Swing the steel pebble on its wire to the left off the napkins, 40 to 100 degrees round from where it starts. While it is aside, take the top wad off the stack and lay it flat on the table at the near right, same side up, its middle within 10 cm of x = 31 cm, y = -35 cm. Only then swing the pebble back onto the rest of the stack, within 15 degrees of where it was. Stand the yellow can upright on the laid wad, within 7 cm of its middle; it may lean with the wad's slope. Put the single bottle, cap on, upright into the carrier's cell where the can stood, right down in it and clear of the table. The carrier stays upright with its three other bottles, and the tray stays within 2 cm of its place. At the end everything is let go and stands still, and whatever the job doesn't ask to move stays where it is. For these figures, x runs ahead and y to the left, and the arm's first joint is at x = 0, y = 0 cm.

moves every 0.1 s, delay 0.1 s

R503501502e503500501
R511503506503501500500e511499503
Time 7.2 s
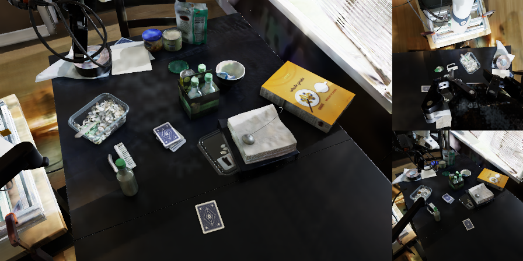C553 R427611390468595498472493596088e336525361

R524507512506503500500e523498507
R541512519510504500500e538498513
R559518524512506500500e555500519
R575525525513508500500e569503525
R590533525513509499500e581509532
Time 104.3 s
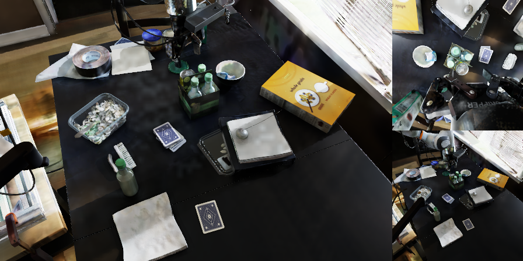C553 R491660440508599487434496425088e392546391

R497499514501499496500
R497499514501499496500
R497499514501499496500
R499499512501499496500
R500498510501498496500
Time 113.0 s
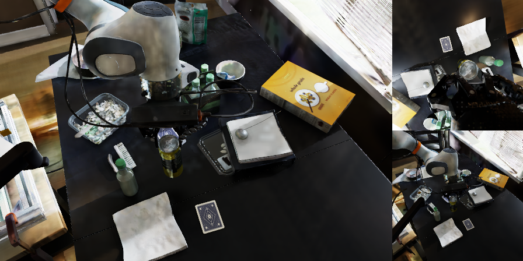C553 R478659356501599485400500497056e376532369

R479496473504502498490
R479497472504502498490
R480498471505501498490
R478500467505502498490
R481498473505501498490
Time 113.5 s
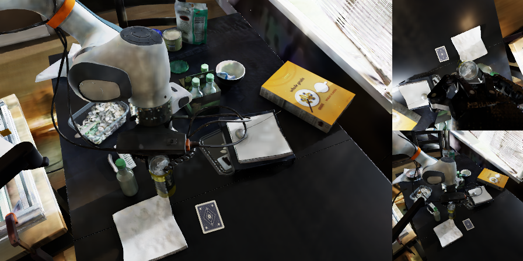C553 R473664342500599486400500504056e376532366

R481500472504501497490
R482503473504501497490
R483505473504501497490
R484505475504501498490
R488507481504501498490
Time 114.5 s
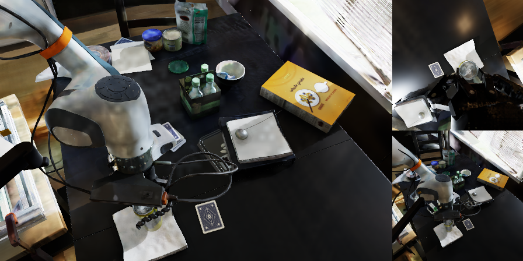C553 R464673322499599487401500511056e379534361

R496500497503499498490
R496500497503499497490
R496500497503498497490
R496498499503498498490
R496496501503498498490
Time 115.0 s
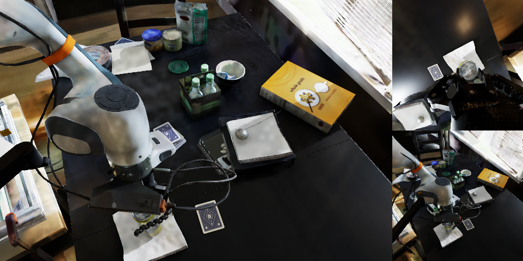C553 R464676320499599487401501512056e381535360

R497493502503498498490
R498492503503498498490
R498492503503498498490
R498492503503498498490
R498492502503498498490
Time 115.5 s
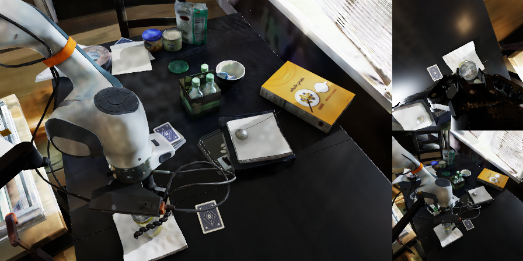C553 R464676320499599488401501512056e381535360

R497492503502499498490
R497493504
R497495505
R498497504
R499499503
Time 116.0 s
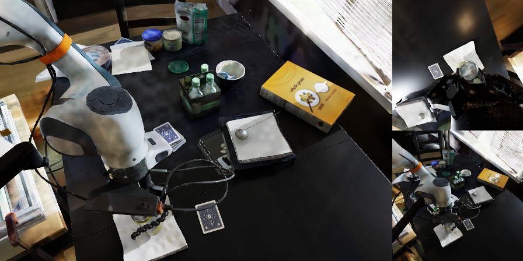C553 R463674320501599489401502511056e379534360

hold
R501502499
R501502498
R501502498
R502502499
R502502499
R502502500
R502505500
R502508500
R502511500
R501512500
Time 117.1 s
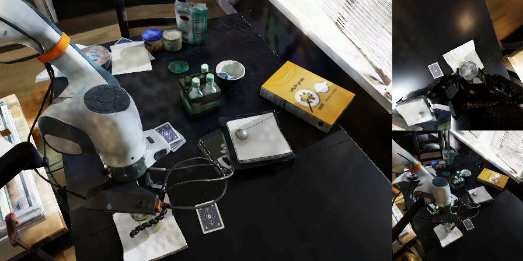C553 R463675321501599490401503511056e378534360

R501510499
R501507499
R501504499
R502503499
R502502499500500500531
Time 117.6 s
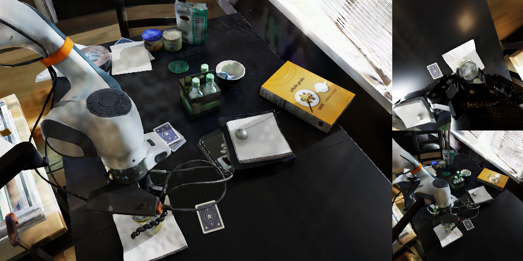C553 R463677321501599490401502511056e380535360

R502502499500500500531
R502502499500500500531
R500503499500499501523
R500503500500499501514
R500503500500500501505
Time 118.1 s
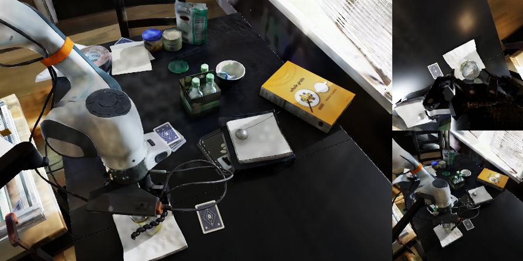C553 R463677321502599490401503510087e380535360

R500503500
R500502500
hold
hold
hold
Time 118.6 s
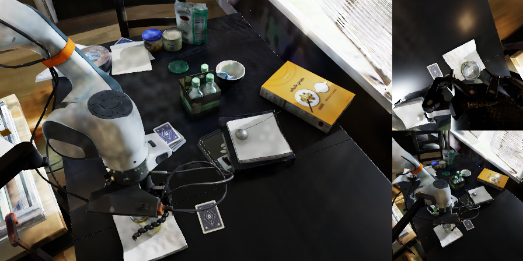C553 R463677321501599490401503510086e380535360

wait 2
R498485502
R498470503
R492455515501506500500
R485444526502512499500
R476452538502517499474
R469465544502520499474
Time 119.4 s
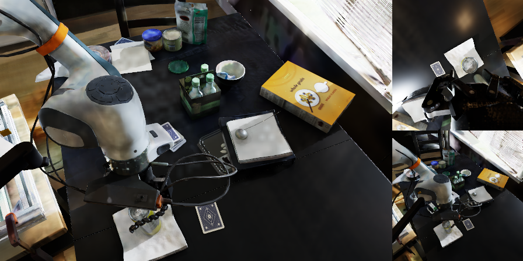C553 R464666325501600492402502519083e374532361

R465480542501519499477
R462489541501520500487
R462492538501521500500
R466492531501518500500
R469491527501517500500
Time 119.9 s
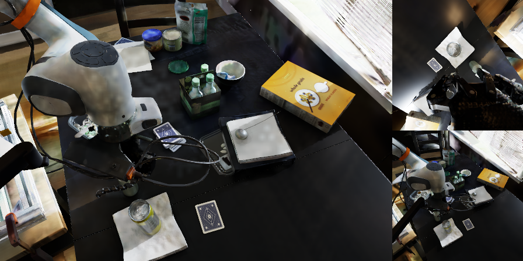C553 R457662339500600496409501541060e363528363

R472491524501517500500
R474491522501516500500
R478492519501513499500
R480495516501511499500
R482498514501510499500
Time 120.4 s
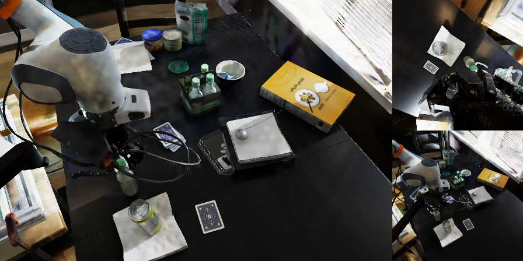C553 R450660347499600498418500557060e356526363

R484500514501509499500
R486500514502508499500
R488500514502508499500
R489500514502508499500
R490500512501507499500
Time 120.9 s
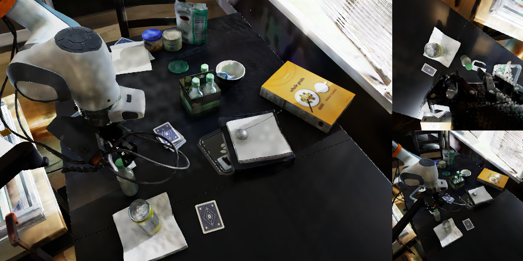C553 R448661350498600500423498564060e354526364

R491499510501505498500
R492498508500504498500
R493497506500503498500
R494497506500502498500
R495497506500502498500
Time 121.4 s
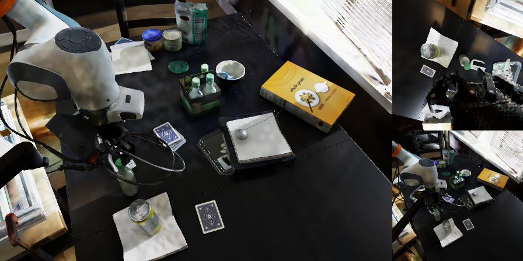C553 R447662351497600501425498566060e354526364

R495497506
R495497505
R496498502
R498499500
R499500498
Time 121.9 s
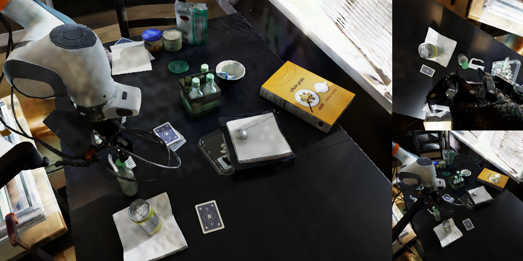C553 R445661353499600501426498568060e351525364

R501500497
R501501497
R501501497
R501501498
R502501498
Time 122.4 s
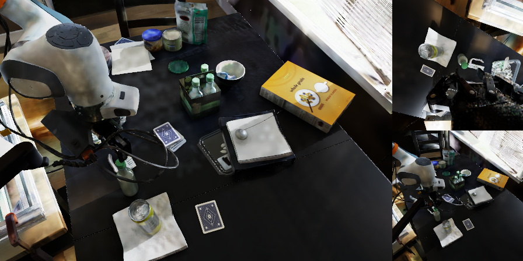C553 R445661353499600501427499568060e350525364

R502501499
R502501499
R502501499
R502501499
R502501499
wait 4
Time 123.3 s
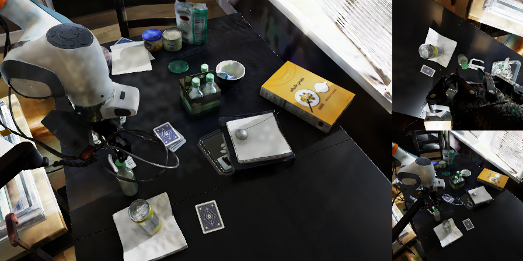C553 R445661353499600501426499568060e350525364

hold
hold
hold
hold
hold
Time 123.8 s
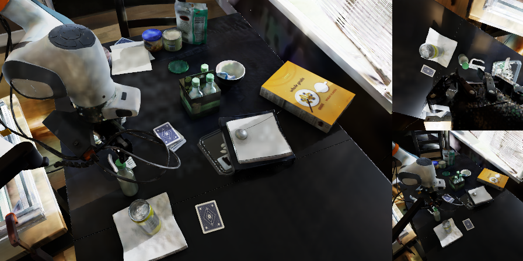C553 R446661352499600500426499568060e352526364

hold
R500511500
R500523500
R500533500
R499540501
R498539502
R498534503
R498522503
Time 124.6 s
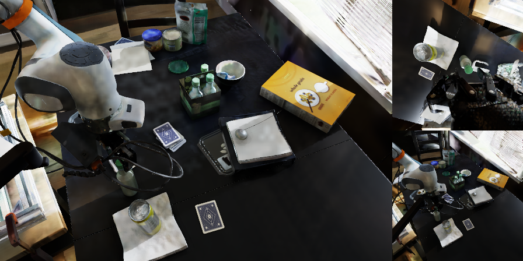C553 R446673352499600499426500568060e361527364

R498512503
R498504503
R499500503
R499499503503500499460
R498499503503500499460
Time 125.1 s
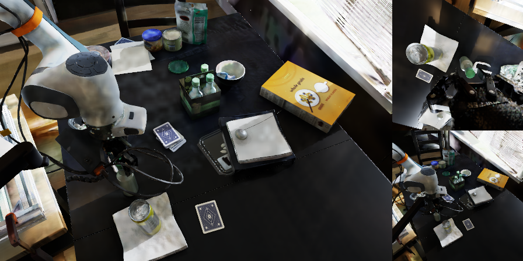C553 R446676352498600499427500568059e366528365

R498499503502499499460
R498499502501499499460
R497500502501499500462
R497500501501499500471
R497500501500500500474
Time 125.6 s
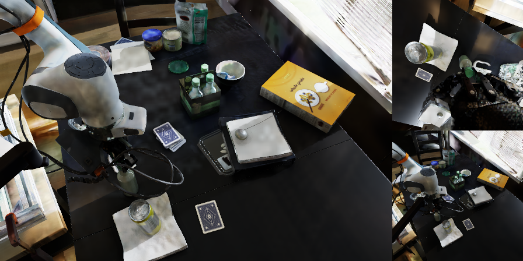C553 R447676352499600501426499568026e365528365

R497500501500500500474
R497500501500500500474
R497500501
R498499500
R498499500
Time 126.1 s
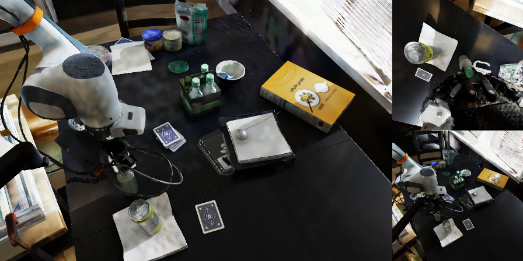C553 R446676352500600501426499568026e365528365

hold
R500484501500503500490
R502468501500506500490
R511447505500512500490
R521429509499518500490
R535425517498523500490
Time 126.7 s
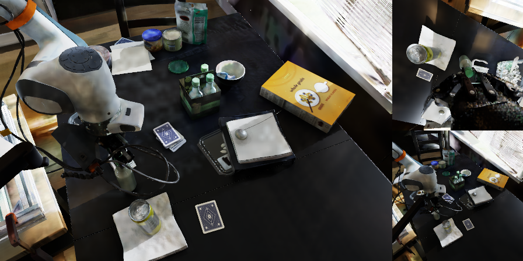C553 R446670354499600502431498572026e360527364

R545430523498526500490
R545446527497525500490
R544462528497524501490
R539474526497522502490
R537480528497521502490
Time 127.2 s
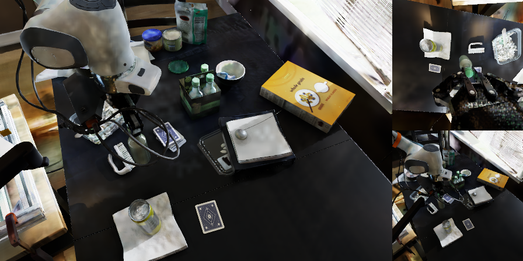C553 R459648365502600503456498590026e353526366

R536482530498521502490
R535483532498521502490
R532482536498521502490
R529481539498521503490
R527481542499521503490
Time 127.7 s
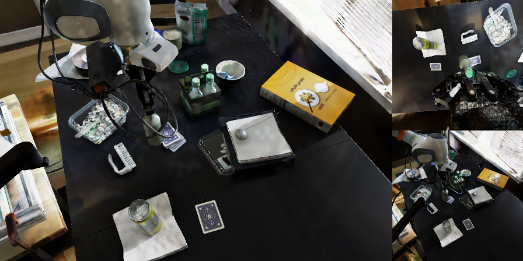C553 R468641377502600502478499597026e358526368

R522486530499516502490
R520486531499516502490
R519486534499517502490
R519484540499519502490
R517486535499515502490
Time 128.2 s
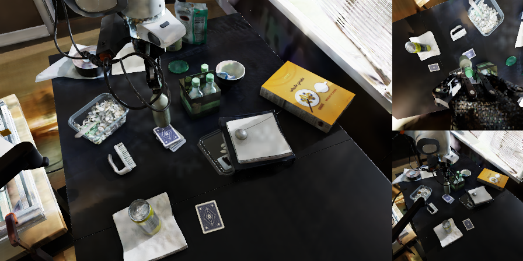C553 R472636390502600501496499600026e361527371

R517487537499516502490
R517487538499517502490
R518486543499519502490
R516489536499516502490
R516489538499516502490
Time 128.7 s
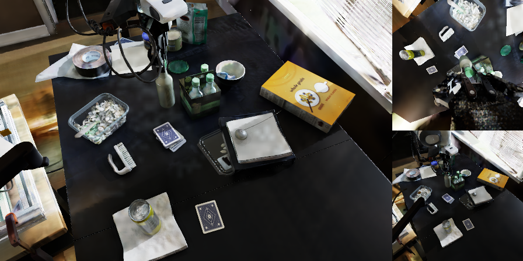C553 R475631403502600501512498599026e363528373

R517490539499517502490
R518489544499519502490
R517491536499516502490
R518493538499516502490
R520494539499518502490
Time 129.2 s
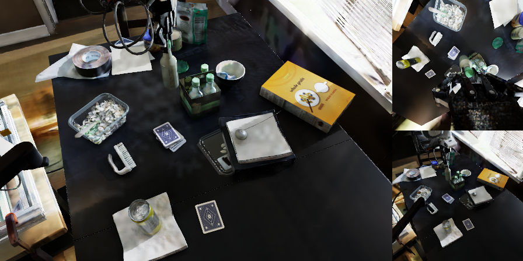C553 R478627417502600502529498596026e367529376

R521494544499520503490
R519496536499516503490
R520499538498516502490
R521502540498517502490
R523504544498520502490
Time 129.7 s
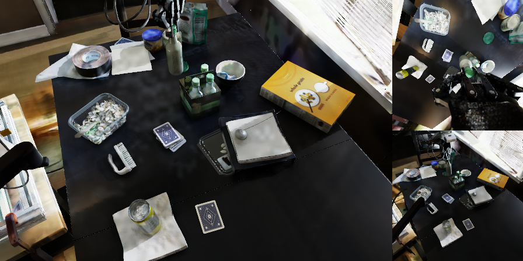C553 R481625431502600502546497589026e373532381

R520504534498516502490
R520516529498514502490
R520527525498513502490
R519532522498512502490
R519536515498509501490
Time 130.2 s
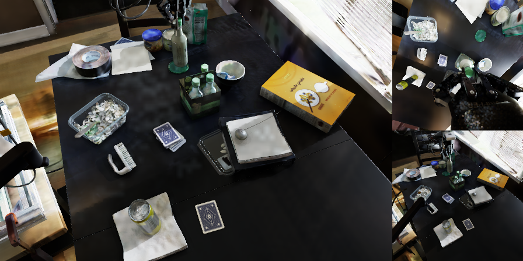C553 R484630444500600502560499580026e381537386

R518535509498507500490
R517531503498505499490
R516526500498504499490
R514517499499504499490
R514514497498503498490
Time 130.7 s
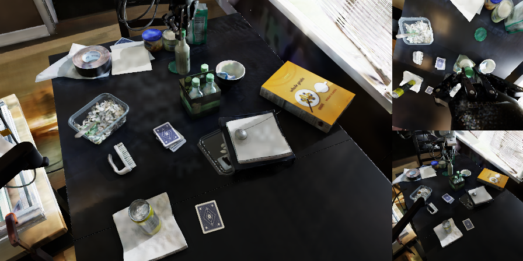C553 R486639446499600502563499578026e386541389

R513512496498503498490
R513513495498503499490
R512514494498503499490
R512515494498503499490
R512516494498503499490
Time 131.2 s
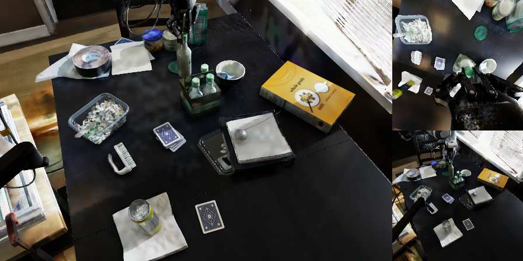C553 R488643445499600502563499577026e387542390

R512514495499503499490
R511511495499502499490
R510509496
R508507496
R508506496
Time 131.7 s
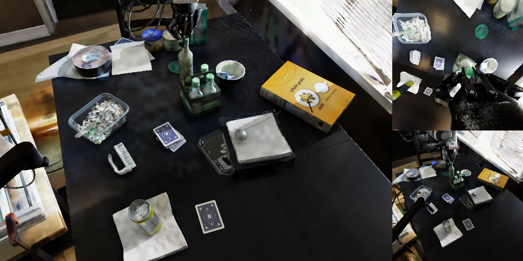C553 R489645445499600502564499577026e388543390

R508506496
R508506496
R507505497
R506504498
R504502500
R503499502
R502498503
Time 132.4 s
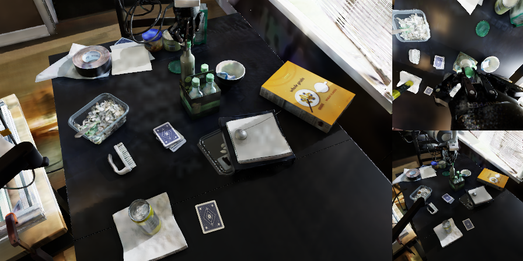C553 R490647443500600501565500576026e389544390

R501498503
hold
hold
hold
R499500499
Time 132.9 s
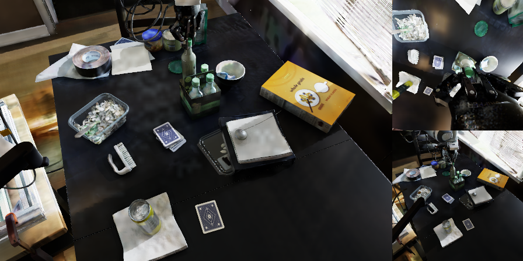C553 R491646444500600501565499576026e390544390

R498500499
R498499499
R498499499
R498499499
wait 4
R500503497
R500506495
R500512495
R500518496
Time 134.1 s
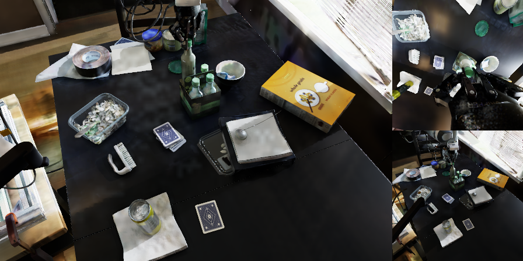C553 R491647444500600501565500576026e390544390

R500524497
R500528498500500499490
R501535499500502498490
R501540499500504498490
R501544499500505498490
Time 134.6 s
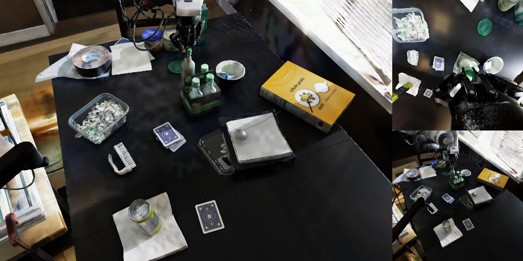C553 R491654443498600500566501575026e392546391

R501542499500505498490
R501534498500504497490
R502528498500504497490
R501522498500503497490
R501519498500503497490
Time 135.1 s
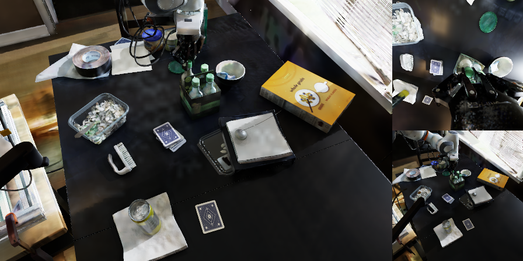C553 R491668443498600500569501572026e396550393

R501517498500503497490
R500515498500502497490
R500513499
R500513499
R500513499
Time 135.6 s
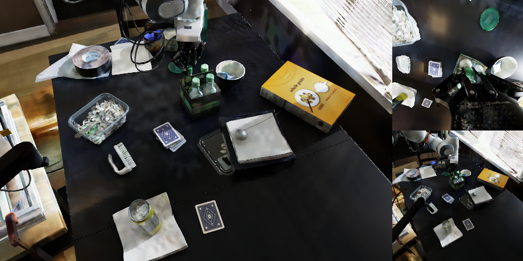C553 R491673443498600500571501571026e398552393

R500513498
R500510498
R500508498
R500505498
R500504498
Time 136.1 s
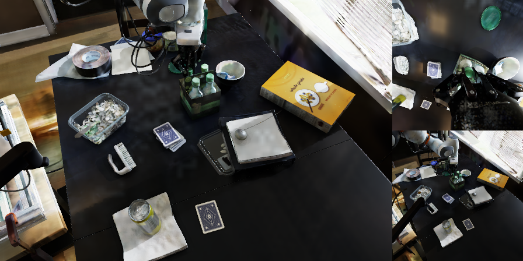C553 R491675443498600500571501571026e398553394

R500503498
R500503498
R498503499
R497501499
R497501498
